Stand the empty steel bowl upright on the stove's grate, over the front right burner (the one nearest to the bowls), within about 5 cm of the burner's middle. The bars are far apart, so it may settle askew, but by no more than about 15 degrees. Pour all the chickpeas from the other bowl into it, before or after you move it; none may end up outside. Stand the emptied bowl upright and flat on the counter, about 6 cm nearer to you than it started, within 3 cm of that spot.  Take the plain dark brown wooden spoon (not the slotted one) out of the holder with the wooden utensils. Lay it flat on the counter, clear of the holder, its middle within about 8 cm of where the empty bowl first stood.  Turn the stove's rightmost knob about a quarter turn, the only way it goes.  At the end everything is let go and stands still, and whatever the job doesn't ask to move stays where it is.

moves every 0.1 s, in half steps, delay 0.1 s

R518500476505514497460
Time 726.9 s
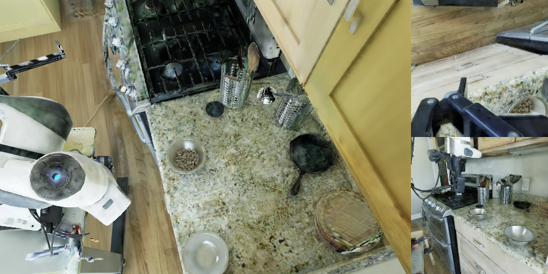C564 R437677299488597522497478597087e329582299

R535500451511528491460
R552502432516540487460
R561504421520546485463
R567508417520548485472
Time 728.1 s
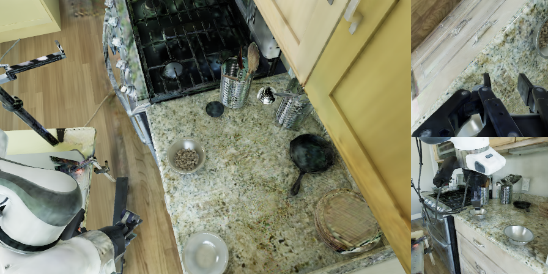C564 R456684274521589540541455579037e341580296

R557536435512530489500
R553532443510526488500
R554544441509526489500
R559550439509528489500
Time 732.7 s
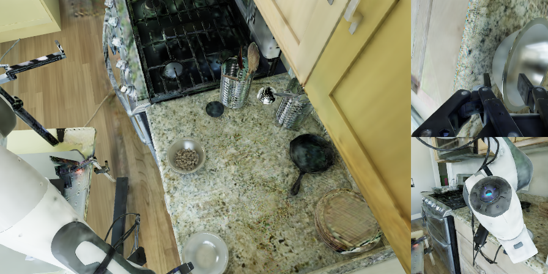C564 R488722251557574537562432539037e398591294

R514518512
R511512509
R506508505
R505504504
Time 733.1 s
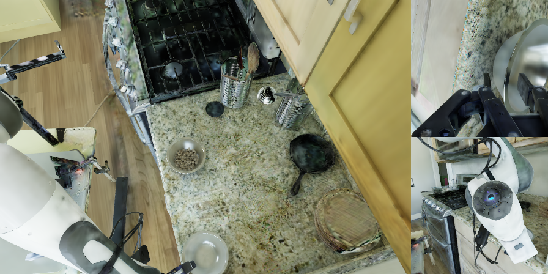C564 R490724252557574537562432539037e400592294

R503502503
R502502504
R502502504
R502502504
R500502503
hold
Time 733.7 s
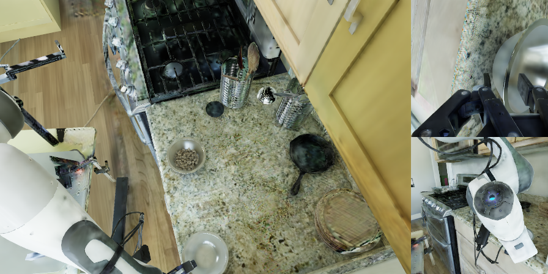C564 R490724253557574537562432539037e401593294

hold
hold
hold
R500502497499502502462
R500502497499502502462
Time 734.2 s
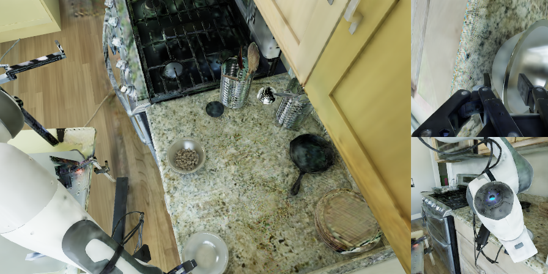C564 R490724253557574537562432540036e401593294

R498502499499502502465
R500500500499502502475
R500500500499502502484
R499500502500500500492
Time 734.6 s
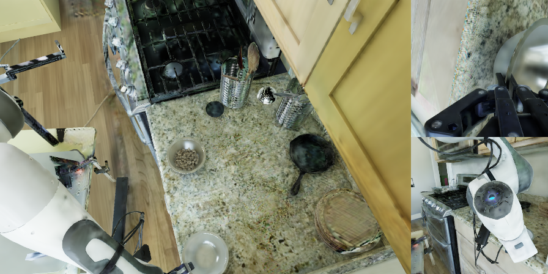C564 R490725253557574536563433540007e401593295

R499468507500500500492
R500436513500498500493
R501422540500494500493
R499416567503490500493
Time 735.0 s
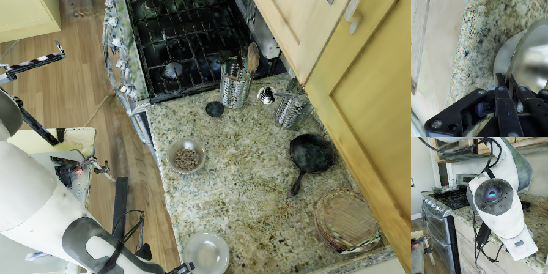C564 R491723253556575535563434541007e399592295

R494424579503488500493
R487444593503486500493
R483458601504484501492
R482468605503482503493
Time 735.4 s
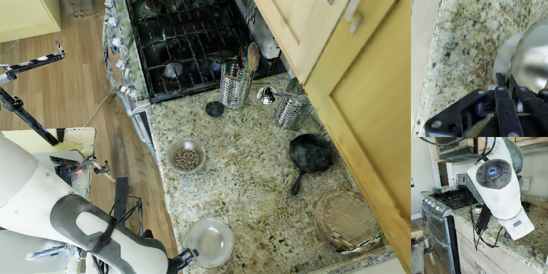C564 R494714263555574538560433544007e393588297

R482476584503486503493
R483476582502486501493
R483474585502486501493
R486472595502484501493
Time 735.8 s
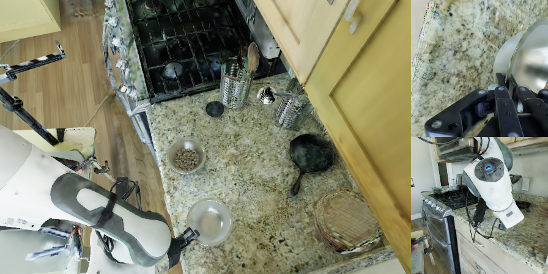C564 R494713276552574542557433548007e389586300

R484472578502486501492
R483472582502486501493
R482474584503484503493
R481474594503482503493
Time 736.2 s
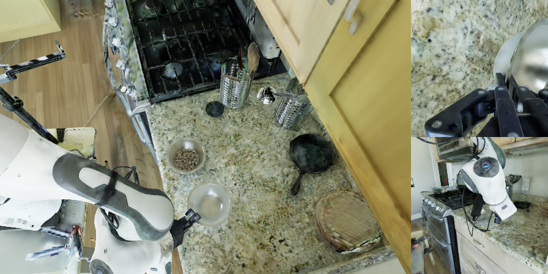C564 R495711288549575545553433552007e387584302

R481476575502486501493
R480476577502486501493
R477476583502486501493
R477474593502484501493
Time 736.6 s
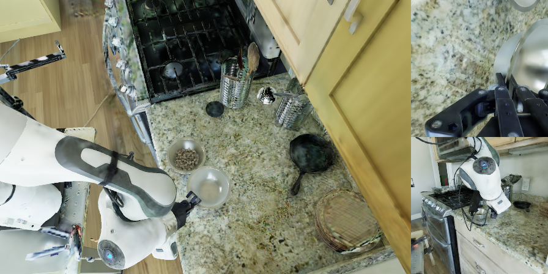C564 R495710300545575549550433556007e385584303

R478476576502486501493
R477476577502486501493
R476478579502484501493
R474478587502482501493
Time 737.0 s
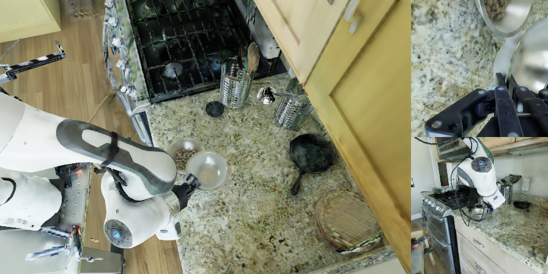C564 R494709313542574552546433559007e384583305

R474480572502486501493
R472480573500486503493
R471478578500486503493
R471478588502484501493
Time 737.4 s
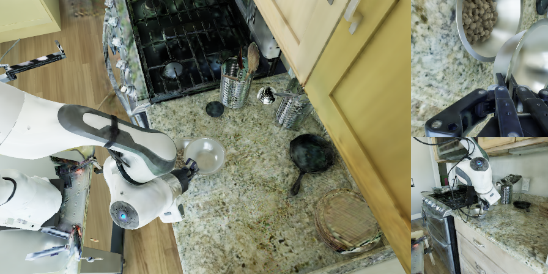C564 R493708325538574555541433562007e383583307

R472480571502486501493
R471480572502486501493
R468480575502486501493
R466480584502484501493
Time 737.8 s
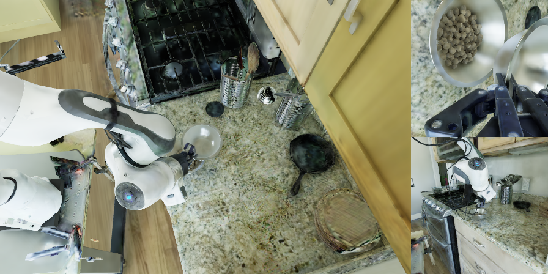C564 R491707337534574558537433564007e382582309

R471480569500486503493
R471480572500486503493
R471480575500486500493
R472480583500484500493
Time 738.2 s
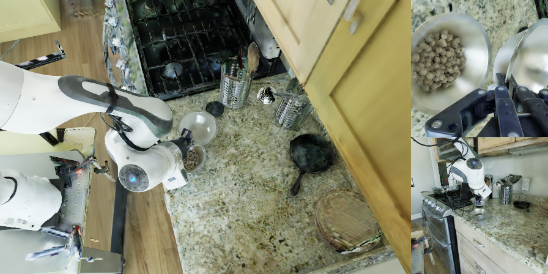C564 R488706349529574560533433567007e381582311

R478480567500486500493
R479480571502486501493
R481480575502486501493
R482482584502484501493
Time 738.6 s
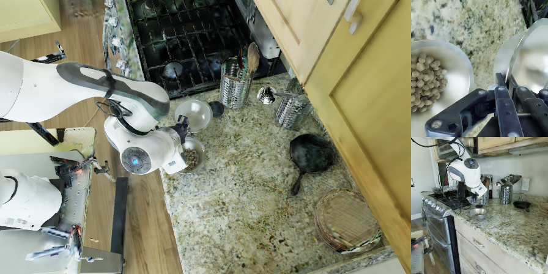C564 R485706361525574562527433569007e380582313

R485484568500488500493
R485488571499486502493
R487492575499486502493
R486496585499484502493
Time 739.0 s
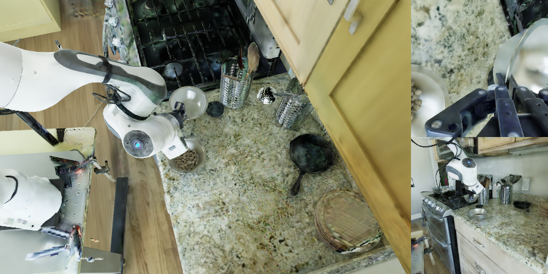C564 R482704373521574564522432570007e380582315

R491500570499486502493
R489502572497486503493
R491504576497486503493
R489504585497484503493
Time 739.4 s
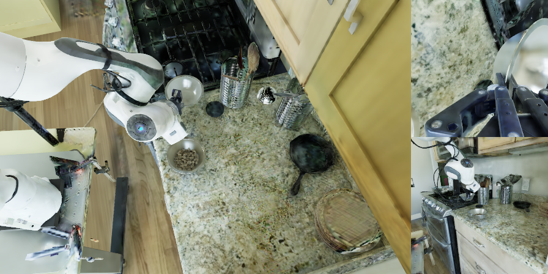C564 R479703384517574566517432571007e381583318

R492504569499486502493
R491506573497486500493
R491506576497486500493
R488506586499484502493
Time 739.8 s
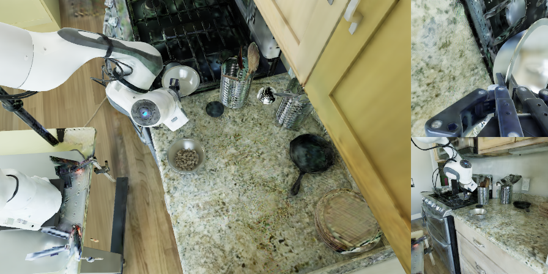C564 R476704396512573567512432572007e382584321

R492506572497486503493
R492508572496486502493
R492510574496484502493
R489510585497484500493
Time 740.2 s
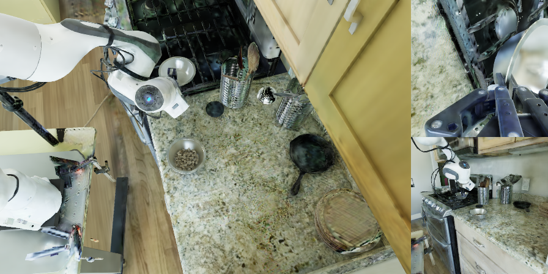C564 R473705407507574567507432573007e384586325

R492508572499486502493
R492510574499486502493
R493510577497486500493
R489510588497484500493
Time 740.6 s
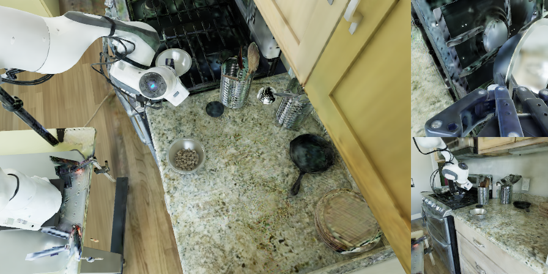C564 R470706419503573568502432573007e387588330

R492508572496486502493
R493516570496486502493
R497522563497488500493
R498526558497488500493
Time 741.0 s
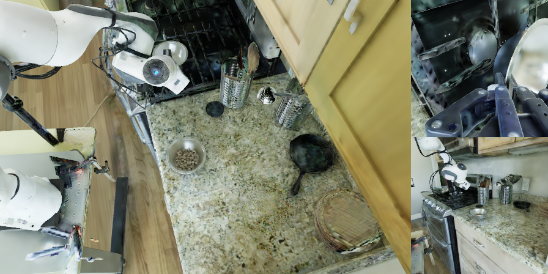C564 R467707430498574568497432574007e389591334

R499526551497490500493
R503528537497492500493
R506528524
R508526512
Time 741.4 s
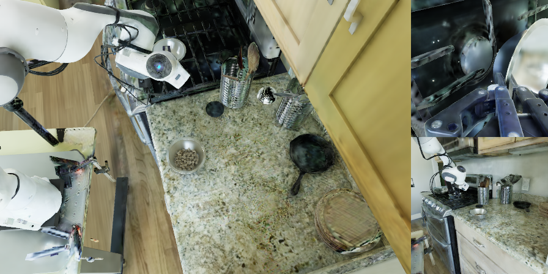C564 R465711437495574567495432574007e392595338

R509524508
R508520506
R506518508
R506518508
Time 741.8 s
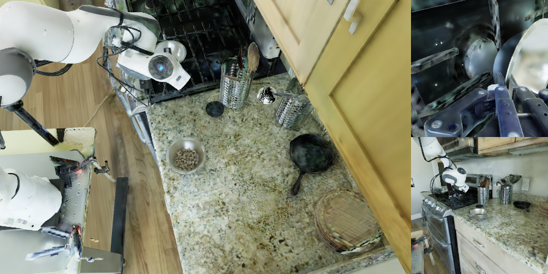C564 R465715438495575566495433574007e394597340

R506516508
R508510506
R509504508
R509502505
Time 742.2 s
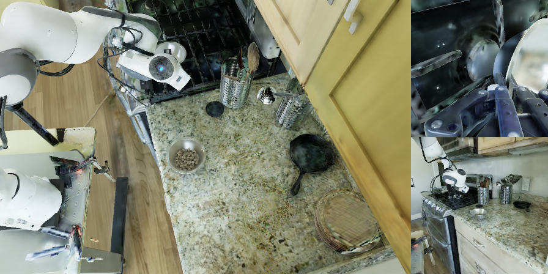C564 R465717439494575566495434575007e394598341

R507502504
R507502504
R506502502
R506502502
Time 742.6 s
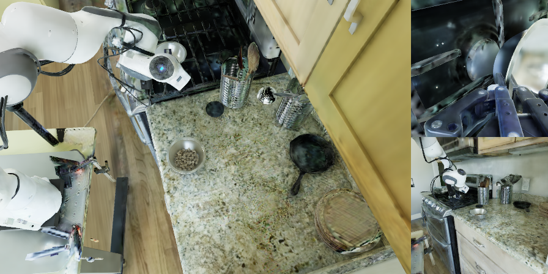C564 R465717439495575566495434575007e395598341

R504502501
hold
hold
hold
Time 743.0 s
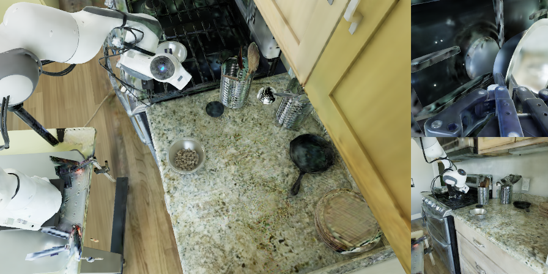C564 R466717439495575566493433574007e395598341

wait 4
R498496496
R500490494
R499496492
R501500490
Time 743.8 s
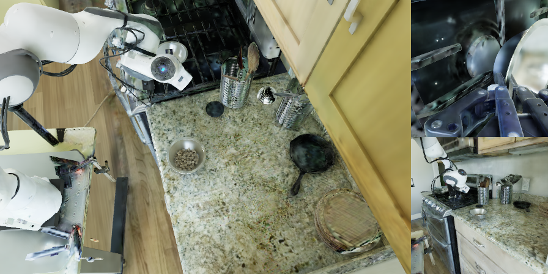C564 R467717439495574567494433574007e395598341

R498500490
R495500493
R494500495
R494500495
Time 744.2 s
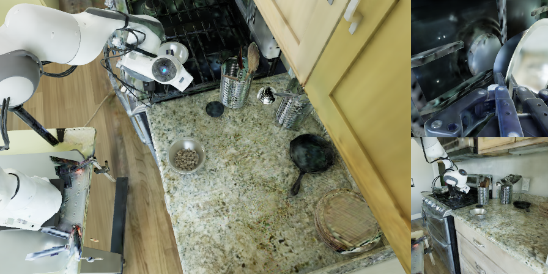C564 R467717438495574567494433574007e396598341

R494500495
R494500495
R494500495
R493500496
R494500498
R494500498499498502531
R495500496499498502531
R495500496499498502529
R500498497500498500520
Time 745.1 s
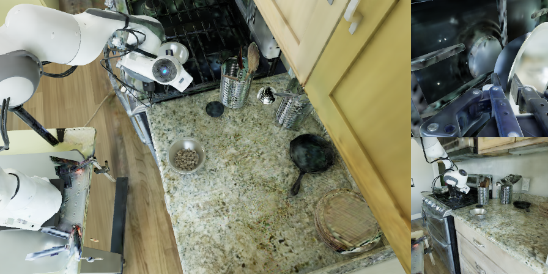C564 R466717438494574567494433574021e396598341

R503494497498498499512
R504494498
R503494500
R503494500
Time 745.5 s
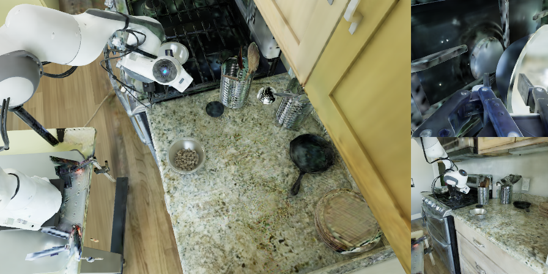C564 R466718438493574566493433574037e396598341

R502494501
R502494501
R500494503
R500496503
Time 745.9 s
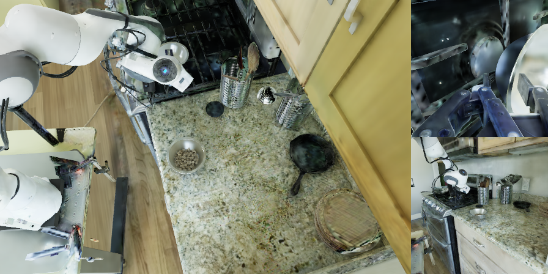C564 R466717437493575566492433574038e396598341

hold
hold
hold
hold
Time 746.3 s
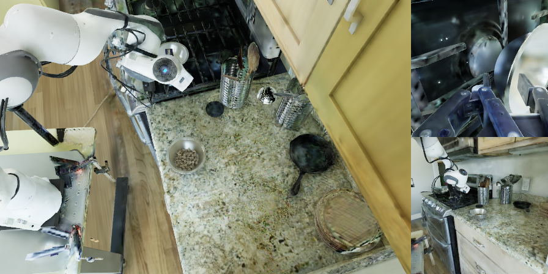C564 R466717437493575566492433574038e395598340

R502472476
R504442451500502500500
R503436424500508500500
R496442402502514501500
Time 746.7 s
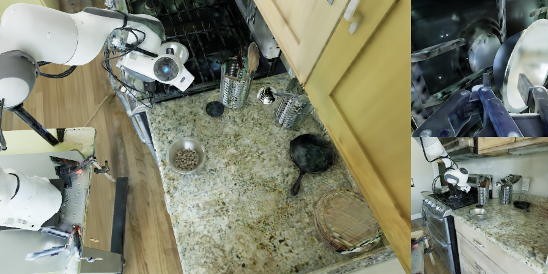C564 R468713435494575566493433574038e394596339

R488458393502516501500
R482478388502520501500
R480492390502522501500
R482500391501524498500
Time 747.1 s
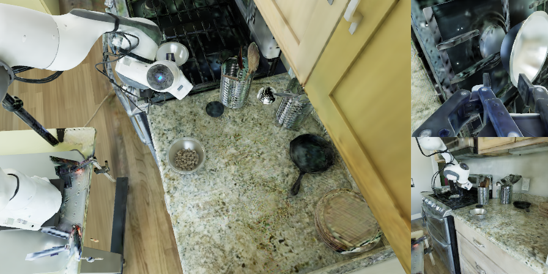C564 R469707421499575566500434575038e389590331

R487502413501518496500
R490502413500520494500
R493502408501522493500
R495504397499524492500
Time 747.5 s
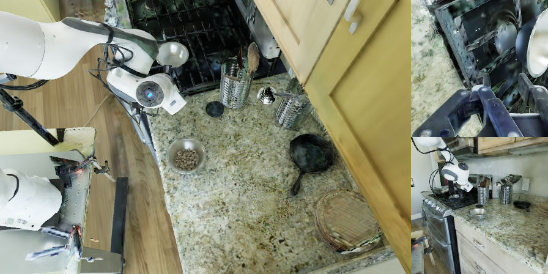C564 R468707409503574567509433574038e385586326

R495502412499520492500
R496502408498520493500
R496500405498522493500
R496502395498526493500
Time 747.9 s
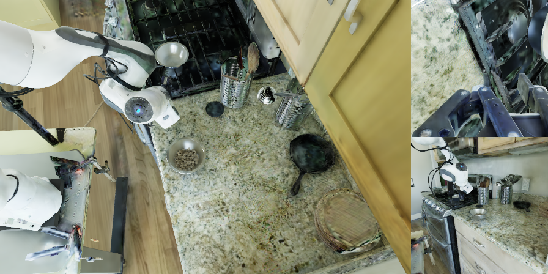C564 R468708397510574566517433572038e381584321

R496502411496520492500
R495502407496520492500
R494502404496522492500
R495504394496526492500
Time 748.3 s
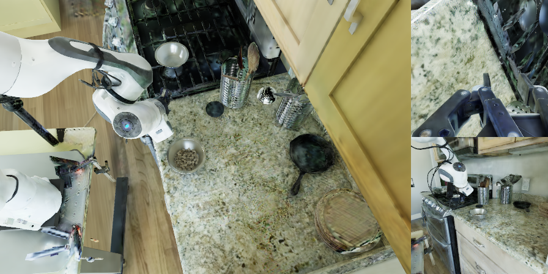C564 R468708385517574565524433570038e377582317

R495502410496520492500
R495502407496520492500
R496502402496522492500
R496504392496526492500
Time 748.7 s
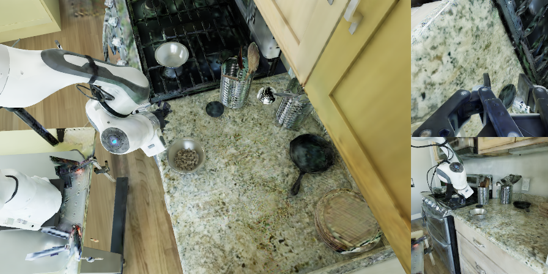C564 R468709374523574563531433567038e374580314

R495504410495520493500
R493504405495522493500
R494502401494522492500
R495504391494526492500
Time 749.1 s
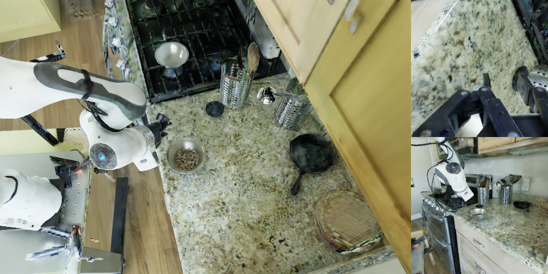C564 R467710362530574561538433563038e370579310

R493502408494520492500
R492502404495522493500
R491504401494522495500
R492504394492524494500
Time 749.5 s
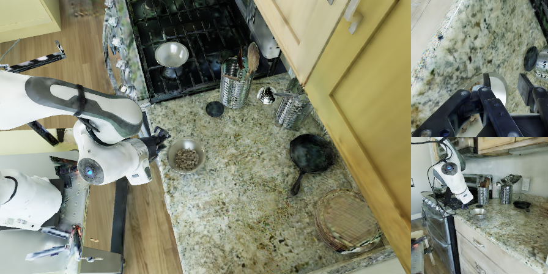C564 R467710350536574557544432559038e367579307

R492504407492520494500
R493504415492518494500
R493502424492518494500
R494504430492516494500
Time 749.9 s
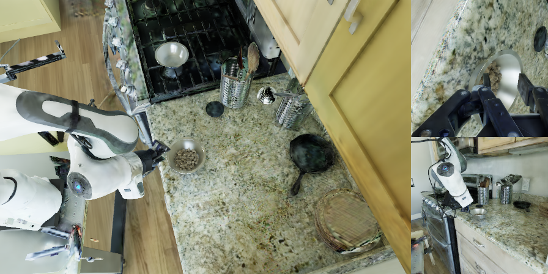C564 R467711339541574554550432555038e365578305

R491504435492514494500
R492504441491512495500
R493502450491510495500
R495502454491510495500
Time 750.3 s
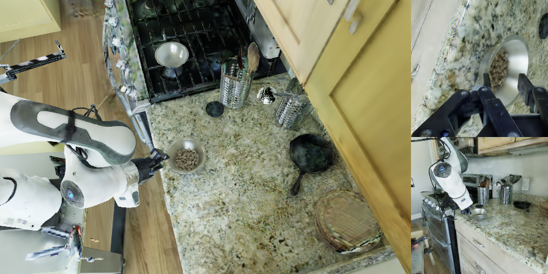C564 R467711332544573551552432552038e364578303

R493502455491508495500
R493502455491508495500
R493504455491508495500
R494502461491508495500
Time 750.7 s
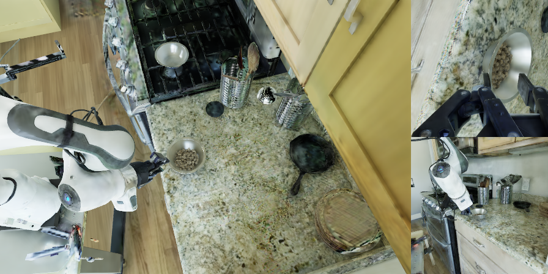C564 R467711329546573550554432550038e363578303

R493502468491506495500
R492502472491504495500
R493502474491504495500
R493502474491504495500
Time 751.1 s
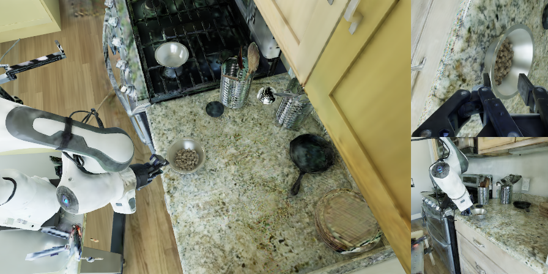C564 R467711328546573550555432549038e363578302

R495502475491504495500
R494502479493502496500
R495500488
R498500496
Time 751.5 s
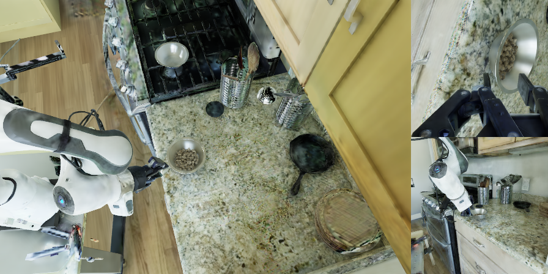C564 R466712325548574547554433550038e362578302

hold
hold
hold
hold
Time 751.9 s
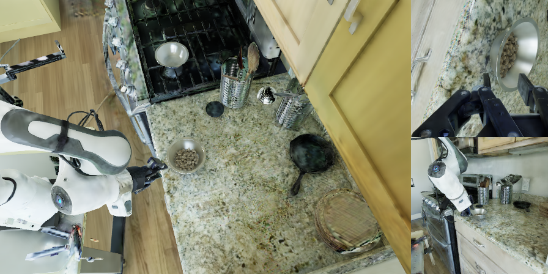C564 R466711324549574546554433551038e361578302

hold
hold
hold
R515522513
R528538523
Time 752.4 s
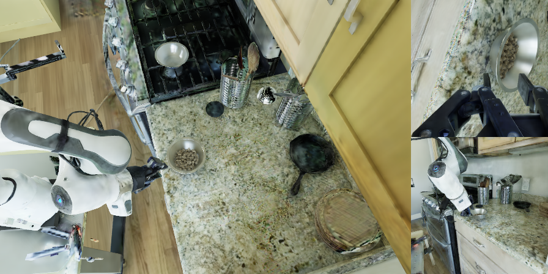C564 R466711325549574546554433551038e362578302

R530540523
R538550526
R541552526
R541550529
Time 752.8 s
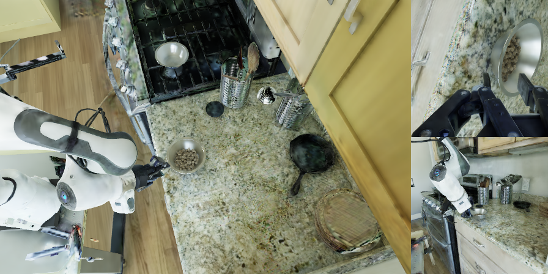C564 R468715327550574545554433551038e367579305

R535542527
R532536524
R529532524
R528528523
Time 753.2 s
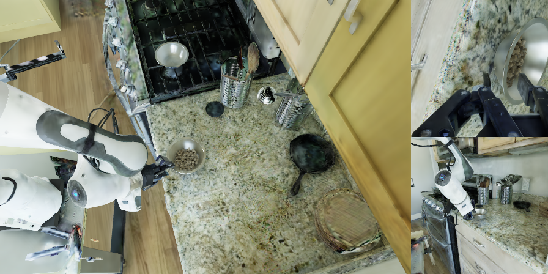C564 R471720329549575545555434551038e374580307

R526526522
R525526523
R525524523
R523524522
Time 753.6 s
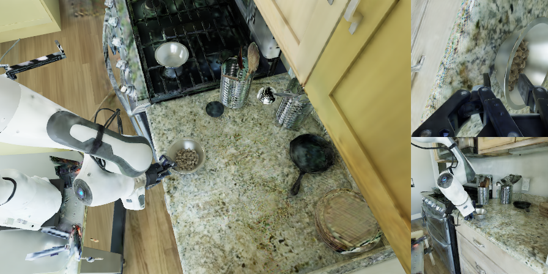C564 R472722330549575545555434551038e378581309

R519520518
R517516514
R515512513
R515508513
